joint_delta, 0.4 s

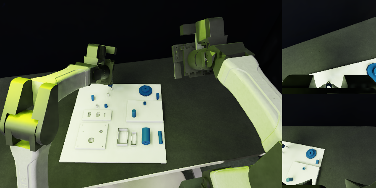R joints 0 73 72 -40 0 0, 341 -247 231, 75 1 -66, 1 -100 -1, 73. L joints -25 122 92 -11 0 0, 506 19 77, 68 -31 -66, -42 -91 0, 13. Camera -115 1 703, 64 -13 -76, -19 -98 0

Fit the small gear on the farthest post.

L500535517510499502487
